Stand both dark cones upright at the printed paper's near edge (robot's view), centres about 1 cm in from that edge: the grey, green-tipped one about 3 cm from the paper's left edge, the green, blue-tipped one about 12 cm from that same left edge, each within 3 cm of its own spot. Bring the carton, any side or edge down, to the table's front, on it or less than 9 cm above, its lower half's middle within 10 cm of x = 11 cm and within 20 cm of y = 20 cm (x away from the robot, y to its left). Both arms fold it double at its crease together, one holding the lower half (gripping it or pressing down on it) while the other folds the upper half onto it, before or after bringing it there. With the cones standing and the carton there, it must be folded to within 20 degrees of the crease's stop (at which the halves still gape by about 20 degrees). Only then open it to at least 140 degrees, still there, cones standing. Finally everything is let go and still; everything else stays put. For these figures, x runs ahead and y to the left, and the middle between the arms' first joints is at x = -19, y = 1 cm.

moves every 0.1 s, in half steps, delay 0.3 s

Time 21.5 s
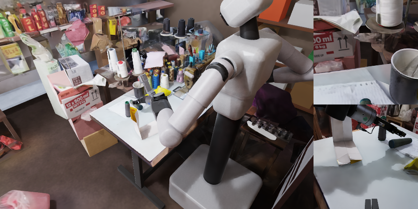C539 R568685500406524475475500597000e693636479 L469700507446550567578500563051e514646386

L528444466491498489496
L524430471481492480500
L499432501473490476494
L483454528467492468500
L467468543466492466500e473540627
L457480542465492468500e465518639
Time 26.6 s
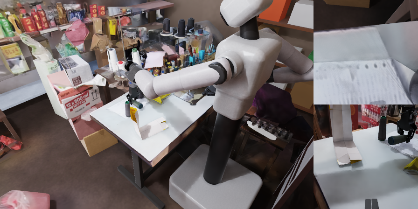C539 R568685500406524475475500597000e693636479 L461709514491599508573501568029e495627437

L484434496511492548490
L492460500514492548490
L501488496516492545490
L508500497520494543490
L513506495522496541490e505518477
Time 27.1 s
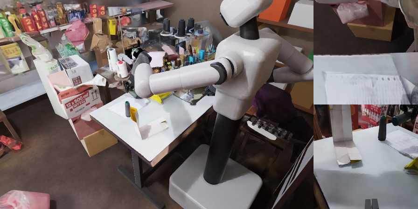C539 R568685500406524475475500597000e693636479 L455687514460591513564518575029e490620427

L517506496523496540490e506518484
L518504495526498540490
L524508492529498537490
L528510487530498535490
L534512490531500534490
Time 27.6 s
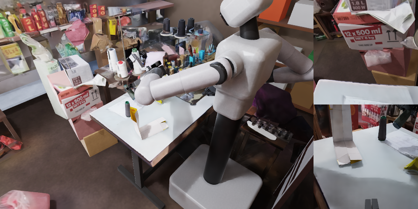C539 R568685500406524475475500597000e693636479 L453684514425561525548525584029e492626421

L539514487533500532490e566604463
L534526474534496528490e576602461
L535536467537498525490
L537538469537500525490
L525546479521500516490
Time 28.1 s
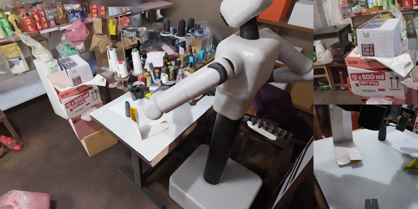C539 R568685500406524475475500597000e693636479 L459682512409520537540513590029e501642417

L511554485509498505490
L501524496e535526497
L503510500e525518490
L500504494
hold
